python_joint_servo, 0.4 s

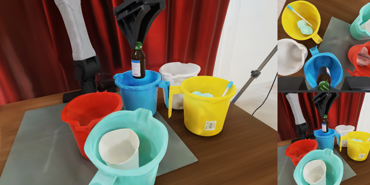R joints 35 81 88 -79 4 10, 207 138 212, 28 12 -95, 40 -92 0, 19. Camera 654 5 310, -86 25 -45, 31 95 -7
arm.servo_j([0.603, 1.421, 1.528, -1.378, 0.062, 0.179])
arm.gripper.move(0.019)

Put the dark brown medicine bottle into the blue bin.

arm.servo_j([0.606, 1.328, 1.218, -1.125, 0.064, 0.183])
arm.gripper.move(0.000)
